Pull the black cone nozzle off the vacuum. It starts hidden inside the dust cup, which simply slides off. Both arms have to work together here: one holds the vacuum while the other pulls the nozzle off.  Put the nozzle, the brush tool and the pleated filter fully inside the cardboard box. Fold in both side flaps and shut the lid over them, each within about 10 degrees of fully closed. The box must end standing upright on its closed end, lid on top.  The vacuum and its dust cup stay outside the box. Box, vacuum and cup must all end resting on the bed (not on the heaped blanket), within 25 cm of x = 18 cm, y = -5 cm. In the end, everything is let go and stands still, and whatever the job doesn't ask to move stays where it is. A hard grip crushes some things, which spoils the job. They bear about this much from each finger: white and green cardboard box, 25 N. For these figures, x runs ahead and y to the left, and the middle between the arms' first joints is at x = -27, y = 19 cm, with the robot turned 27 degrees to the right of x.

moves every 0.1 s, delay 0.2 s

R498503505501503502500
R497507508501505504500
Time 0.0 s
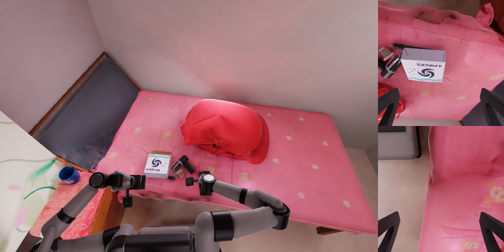C552 R529759338502600503498497600089e584672285 L435729332500596529400501498089e377694257

R495513515502510507470
R492519520503513509470
R491522522503514510484e497521513
R489523520502515511500e496521512
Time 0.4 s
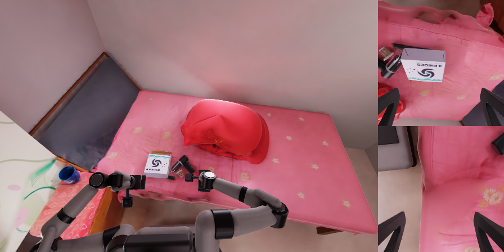C552 R526761346494599509511492599058e584676287 L435729332500596529400501498089e377694257

R490520524504514510500
R488519525504514511500
R488522521503514511500
R488522522503514511500
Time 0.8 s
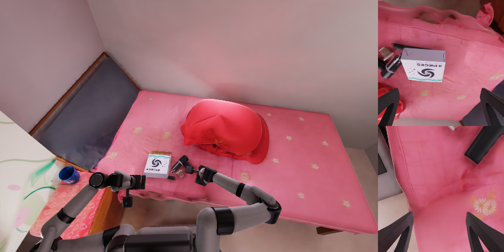C552 R522768356481597517533490594059e582686291 L435729332500596529400501498089e377694257

R487521522503514512500
R488522522503514511500
R489522521503514511500
R488519519503513511500
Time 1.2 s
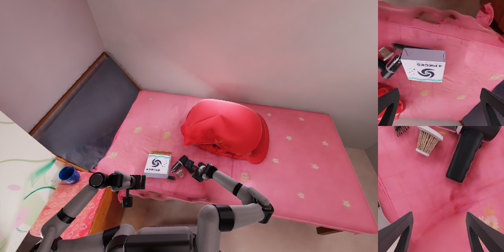C552 R518774367471592527553491584059e580699293 L435729332500596529400501498089e377694257

R492514512502509507500
R493512509501507505500
R495510511502507505500
R496510511502507505500
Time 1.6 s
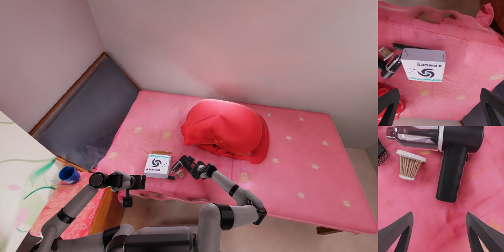C552 R514779373466587535565495576059e577708294 L435729332500596529400501498089e377694257

R496510507501505505500
R496509505500504504500
R499506503500503502500
R499505503500503502500
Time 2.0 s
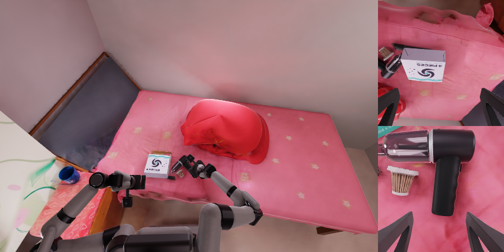C552 R512782377463584539570498571059e575713294 L435729332500596529400501498089e377694257

R499505504501503502500
R499506504501503502500
R499506503500503502500
R500506504500504502500
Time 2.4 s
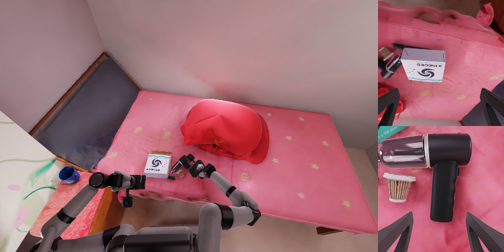C552 R511783379462583542572499569059e574715294 L435729332500596529400501498089e377694257

R499504503
R499504500
R501503499
R502503499
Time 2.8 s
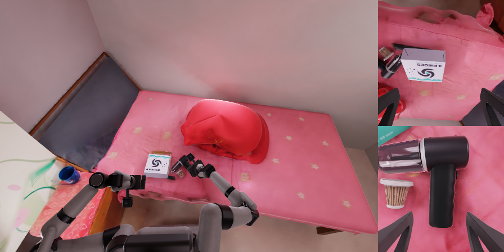C552 R510783380462582543574500567059e573717294 L435729332500596529400501498089e377694257

R501503499
R502503499
R502503499
hold
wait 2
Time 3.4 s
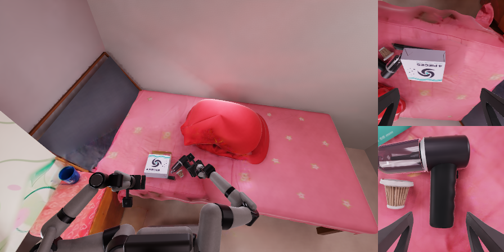C552 R511784380462582543575500567059e573717294 L435729332500596529400501498089e377694257

hold
R498504503
R496509506
R491515512
R486520515501498500500
R485519512
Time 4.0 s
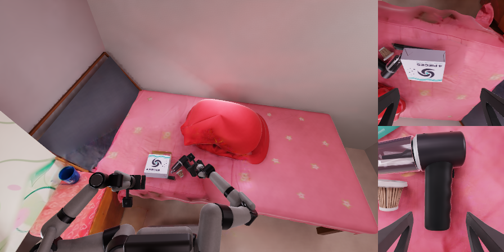C552 R511788383463582543576500565059e570719295 L435729332500596529400501498089e377694257

R486514511
R489510510
R490511507
R491507504
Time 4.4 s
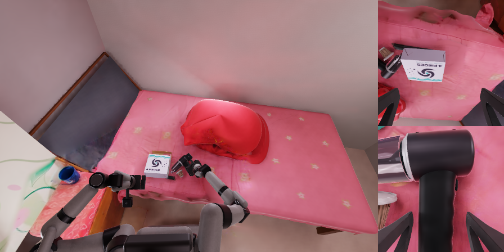C552 R507796387463582543575499566059e564723298 L435729332500596529400501498089e377694257

R493504503
R495500502500498501460 L500502501500498496500
R497499501500499500460 L501504502500497493500
R498499501500499500460 L501507504500494487500
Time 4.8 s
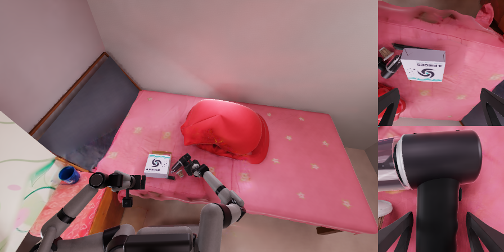C552 R505799388462582543575500566045e561724300 L435728332501596529400502497089e377695256

R498499500500499500460 L500510506500492483500
R499498501500499500460 L499511506500490482460
R499499500500499500460 L500511506500490482460
L500510506500491482460
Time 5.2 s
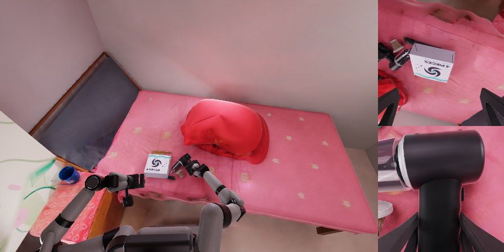C552 R505799388462582543575500566041e561724300 L436732334519593531403523489074e378700251

L499510506499491482472e505525484
L499510506500491482488e506527485
L501500510504491482500
L500501511503491482500
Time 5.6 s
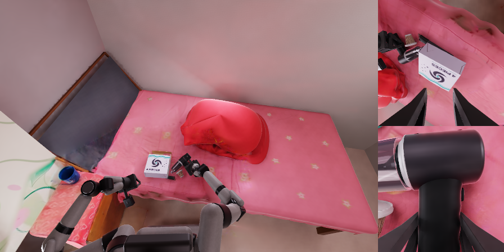C552 R505799388462582542575500567041e561724300 L437737335542584534417550477025e380708243

L500509507500491482500
R500498501 L500511506500491482500e511523486
R501497501 L499510506500491482500e513525487
R504494504 L499505508501491482500
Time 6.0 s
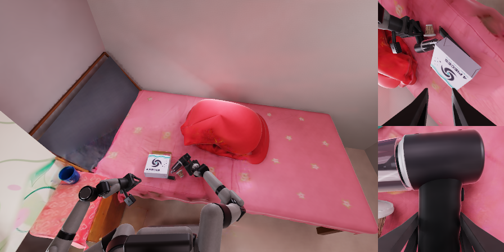C552 R505799388462582542574501567041e561724300 L437740338556573540433568469025e383714239

R505492507 L499503510502491483500
R509492511 L499508508500490483500
R514493514 L499509507500490482500e517525489
R518494517 L499511506500491482500e521528490
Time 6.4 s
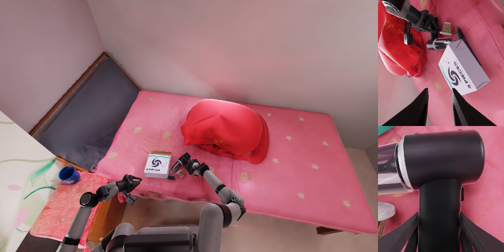C552 R505797390460582541573501568041e561723301 L438742341567556549457583465025e388722234

R516493518 L498506509502491482500
R516492519 L498502509503492483500
R514491520 L499507507501492483500
R509480516498501505490 L499508507500491483500e522522494
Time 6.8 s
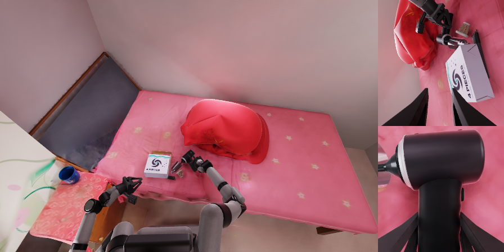C552 R514796395462583541574501567041e561720303 L438746343573537557485591461025e395731231

R505469512495502509490 L499507508500491482500e525524495
R501465507493503511490 L499505509500491482500
R499467501492504512490 L500505508500491483500
R496475491491503512490 L503504509497491483500
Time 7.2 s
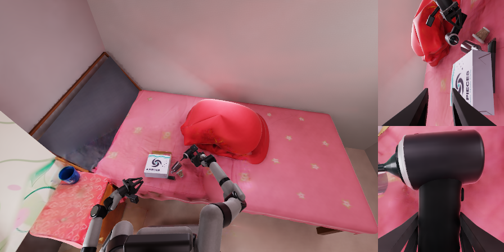C552 R515787400454581536575513565041e562716306 L438750346573518566513591461025e402738229

R493480486491503512490 L504506510495491483500
R490485482491503512490 L509501510492493484500e519512498
R489488479491503513490 L512499511489493485500e518511498
R489491477491503513490 L517495511487496488500
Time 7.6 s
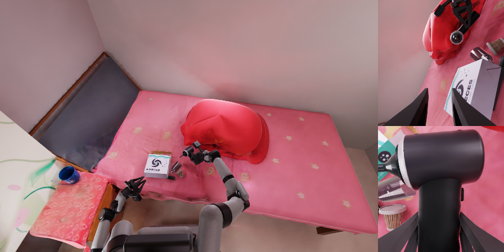C552 R512778394442577527573534559041e565714305 L441753349567506574539582458025e408742229

R490492477491503512490 L521495510485498490500
R490492477490503511490 L523493509483500492500
R489491478490503511490 L525490509482501494500
R489489479491503512490 L524489509482502495500
